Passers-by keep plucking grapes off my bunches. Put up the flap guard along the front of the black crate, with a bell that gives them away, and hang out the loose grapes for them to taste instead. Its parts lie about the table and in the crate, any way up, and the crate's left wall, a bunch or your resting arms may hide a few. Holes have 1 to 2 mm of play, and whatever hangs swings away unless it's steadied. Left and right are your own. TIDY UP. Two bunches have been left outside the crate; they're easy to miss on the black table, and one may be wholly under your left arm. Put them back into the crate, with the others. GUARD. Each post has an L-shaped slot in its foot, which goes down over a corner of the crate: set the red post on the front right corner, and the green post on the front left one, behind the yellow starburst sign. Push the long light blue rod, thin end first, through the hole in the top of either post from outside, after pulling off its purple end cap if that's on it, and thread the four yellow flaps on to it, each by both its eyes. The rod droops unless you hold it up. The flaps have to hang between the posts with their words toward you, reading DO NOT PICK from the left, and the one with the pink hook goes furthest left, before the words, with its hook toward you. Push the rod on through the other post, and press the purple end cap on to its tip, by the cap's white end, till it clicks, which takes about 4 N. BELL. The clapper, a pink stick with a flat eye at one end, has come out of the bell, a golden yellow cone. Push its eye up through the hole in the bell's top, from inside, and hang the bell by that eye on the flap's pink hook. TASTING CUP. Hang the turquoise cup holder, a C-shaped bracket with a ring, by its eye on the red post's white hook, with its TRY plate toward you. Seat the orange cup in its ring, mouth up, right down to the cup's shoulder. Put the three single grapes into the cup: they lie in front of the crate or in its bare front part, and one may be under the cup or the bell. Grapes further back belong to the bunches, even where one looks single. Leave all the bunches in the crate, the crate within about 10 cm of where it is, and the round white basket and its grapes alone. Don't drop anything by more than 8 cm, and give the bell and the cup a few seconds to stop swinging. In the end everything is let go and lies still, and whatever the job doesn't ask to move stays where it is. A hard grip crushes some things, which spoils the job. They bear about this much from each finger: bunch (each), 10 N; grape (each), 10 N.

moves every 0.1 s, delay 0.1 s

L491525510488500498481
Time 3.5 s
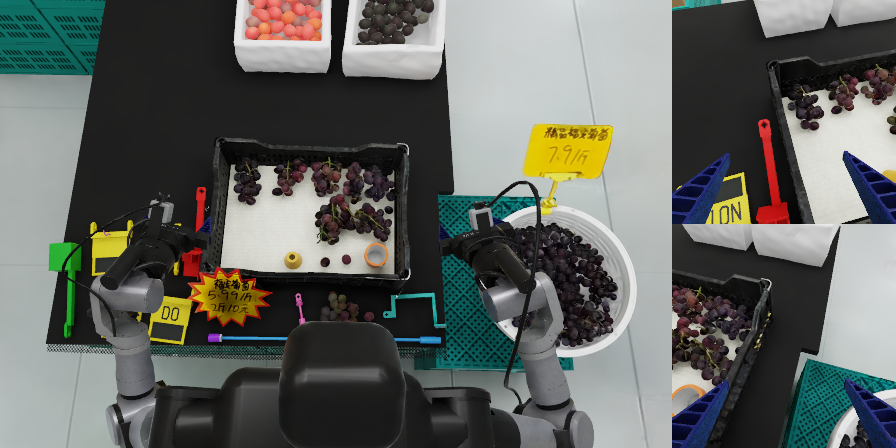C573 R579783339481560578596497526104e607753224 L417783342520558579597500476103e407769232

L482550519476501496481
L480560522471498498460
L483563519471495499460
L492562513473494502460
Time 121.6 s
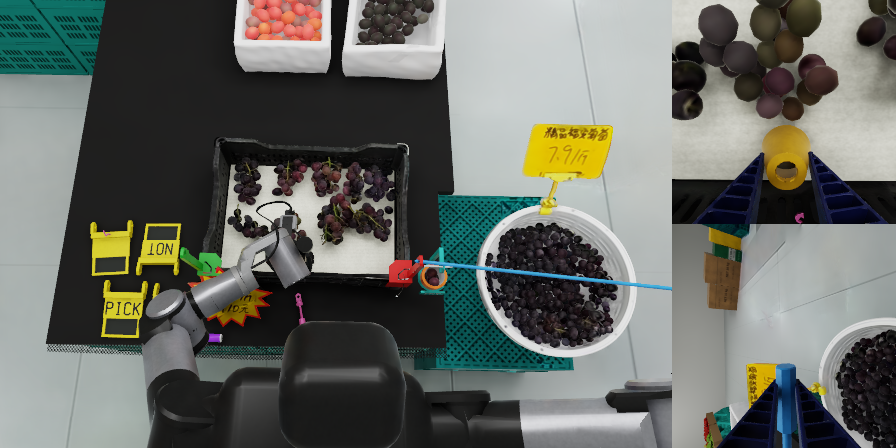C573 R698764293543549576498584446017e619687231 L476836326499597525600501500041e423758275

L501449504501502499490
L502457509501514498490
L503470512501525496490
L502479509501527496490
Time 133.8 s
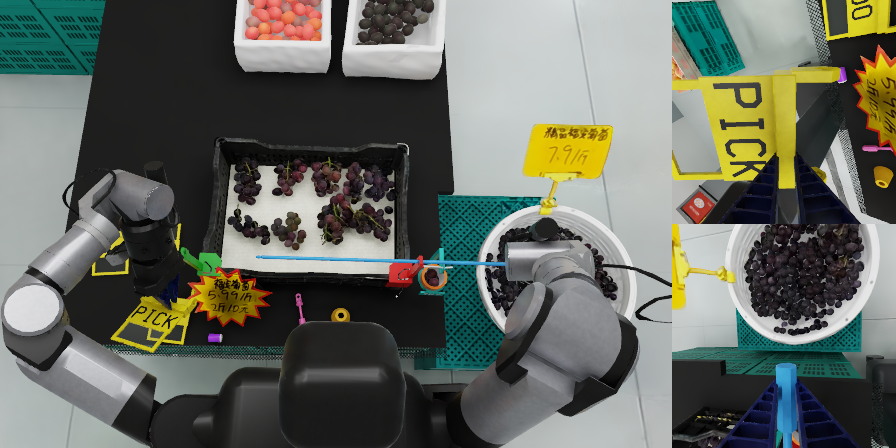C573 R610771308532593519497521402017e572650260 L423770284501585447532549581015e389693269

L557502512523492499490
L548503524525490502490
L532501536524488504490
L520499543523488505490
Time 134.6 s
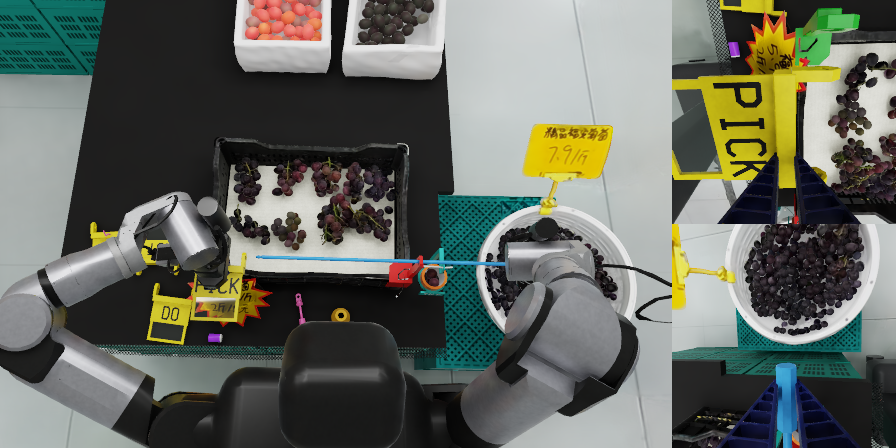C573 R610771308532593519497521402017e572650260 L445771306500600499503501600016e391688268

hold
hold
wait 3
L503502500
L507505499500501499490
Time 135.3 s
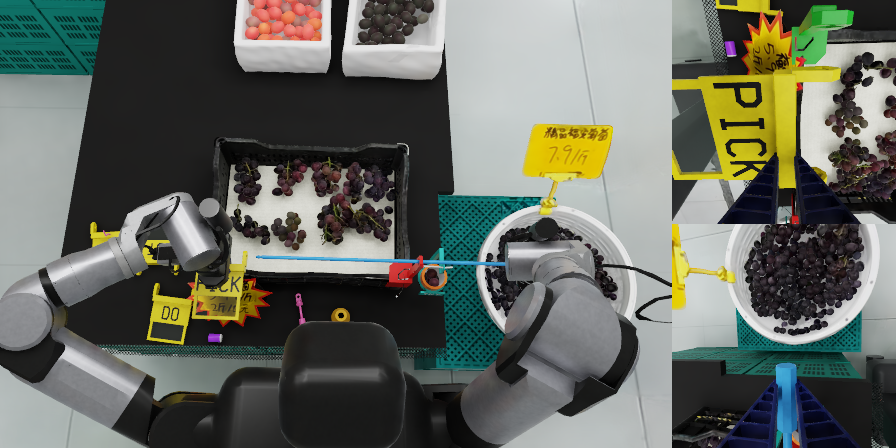C573 R610771308532593519497521402017e572650260 L445771306500600500503500600016e391688269

L511506498
L511505498
L513503498
L513501499
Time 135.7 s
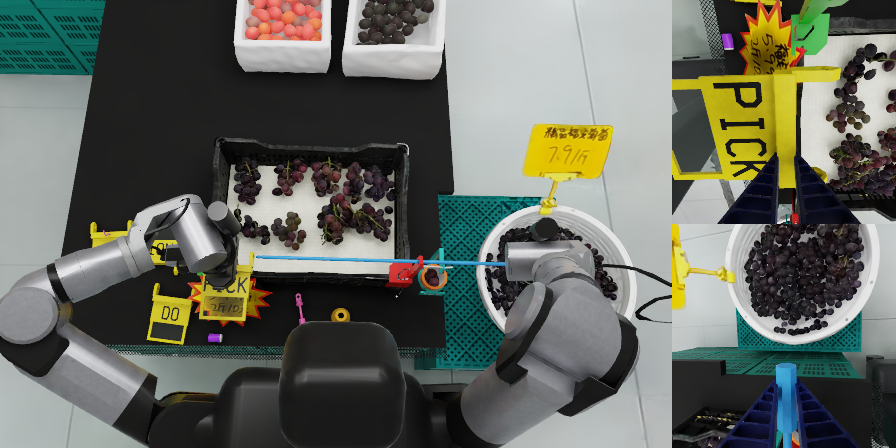C573 R610771308532593519497521402017e572650260 L449773306501600500504500600016e393688271

L522499500
L530499500
L535499500
L536499500
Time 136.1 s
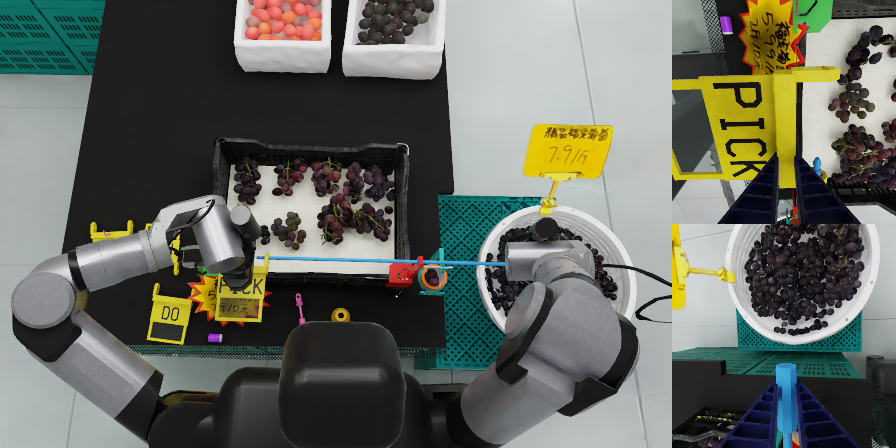C573 R610771308532593519497521402017e572650260 L459773305501600499504501600015e399688277

L535498500
L531498500e521506517
L519499501e512507511
L512500500
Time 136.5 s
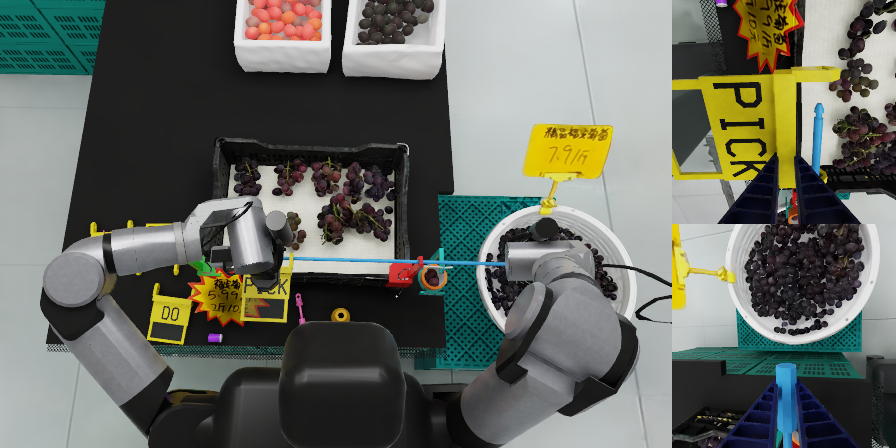C573 R610771308532593519497521402017e572650260 L472772305501600500504500600015e408689285

L511500500
L514500500
L513499500
L509499500
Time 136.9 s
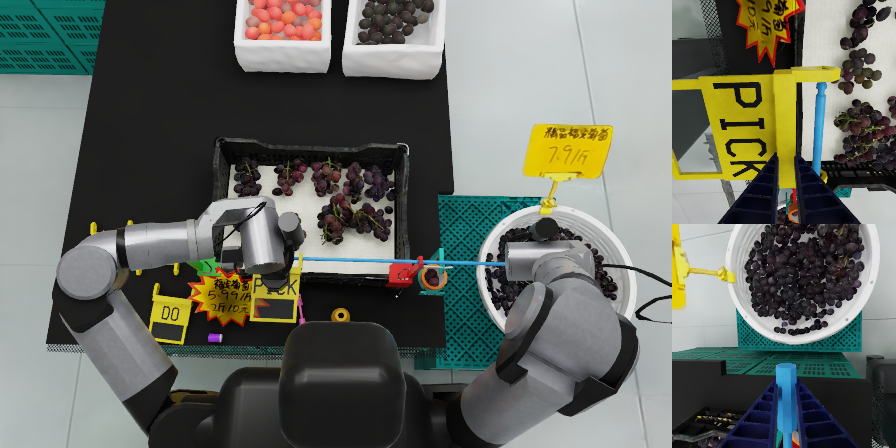C573 R610771308532593519497521402017e572650260 L477773305501600499504501600016e411690287

L507499500
L508499500
L508499500
L507500500
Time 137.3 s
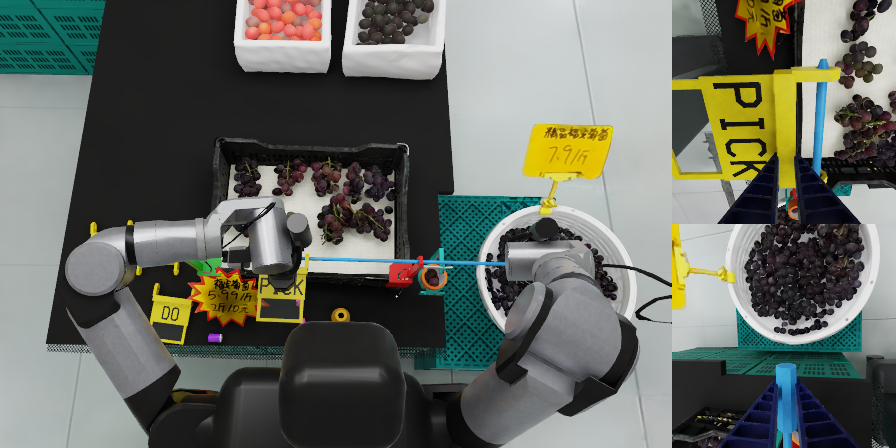C573 R610771308532593519497521402017e572650260 L480772305501600500504500600016e414690289

L506500500
L506499500
L506499500
L504499500
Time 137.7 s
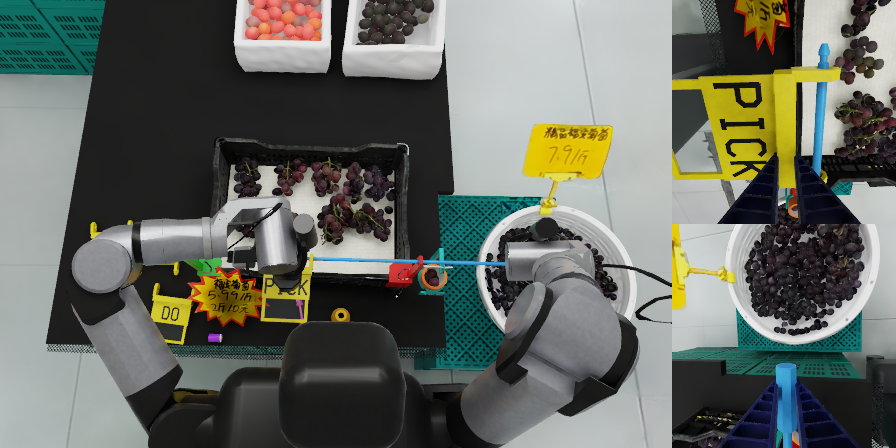C573 R610771308532593519497521402017e572650260 L482772305501600500504500600016e416690290

hold
hold
hold
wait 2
L500500500500500499514
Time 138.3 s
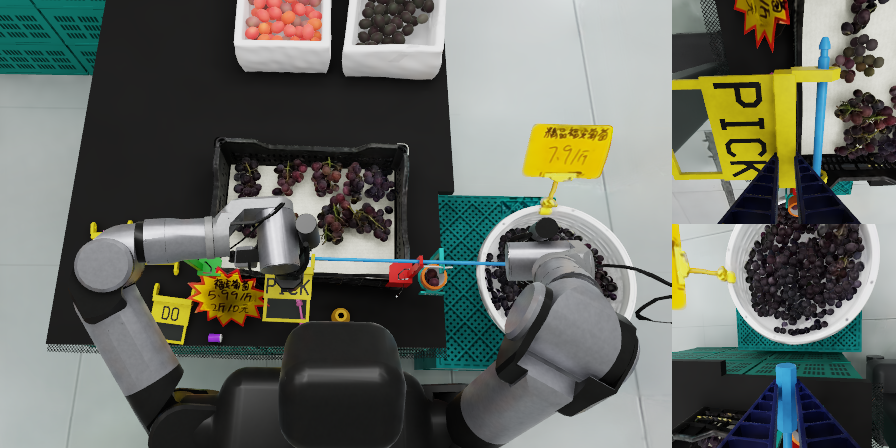C573 R610771308532593519497521402017e572650260 L483772305501600500504500600016e417690290

L500500500500500499514
L499501500500500500511
hold
hold
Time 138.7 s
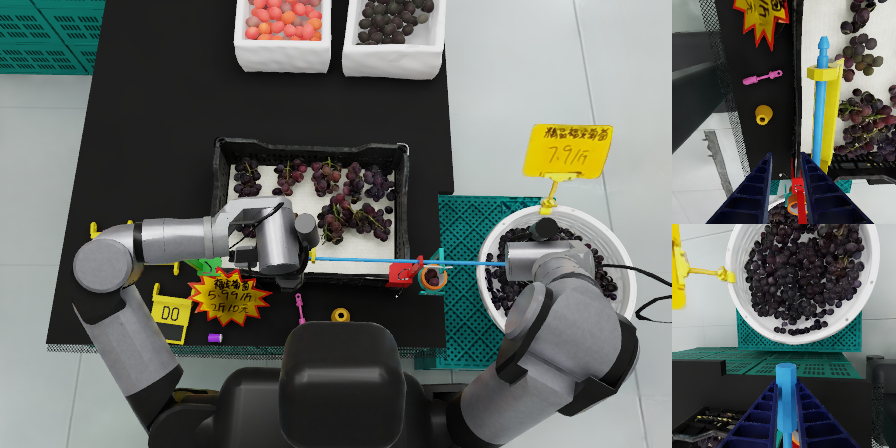C573 R610771308532593519497521402017e572650260 L483772305502600500504500600028e417690290

hold
hold
L499483500
L499465501
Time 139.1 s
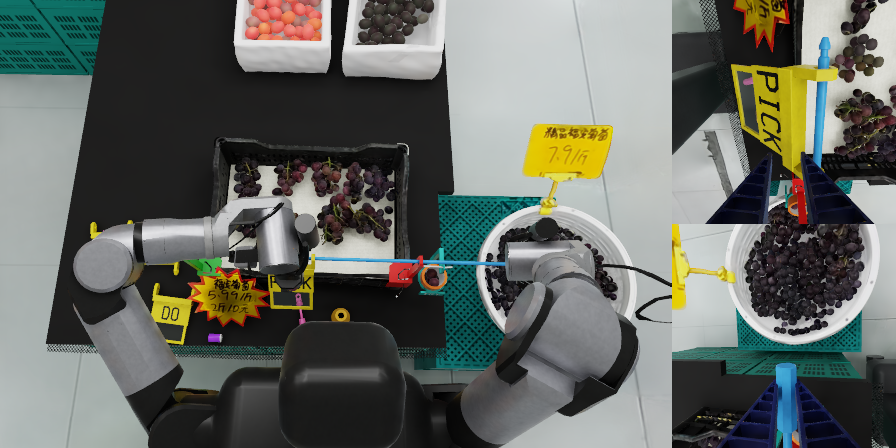C573 R610771308532593519497521402017e572650260 L483771304501600499504501600028e415690289

L488475527506501488500
L475495548511502477500
L459511551511499476500
L458514547511500476500
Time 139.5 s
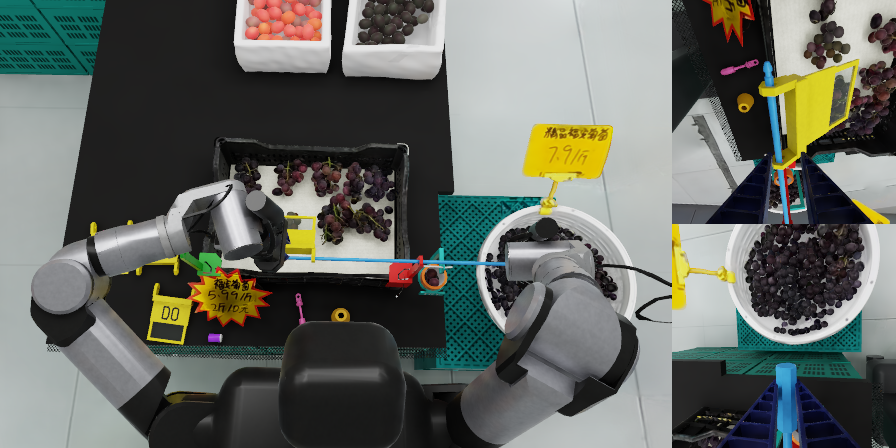C573 R610771308532593519497521402017e572650260 L476765317522597509507490599028e402690280

L448518534510498486500e459520460
L440521523510496496500e470512463
L442526510505496511500
L441531504499493523500
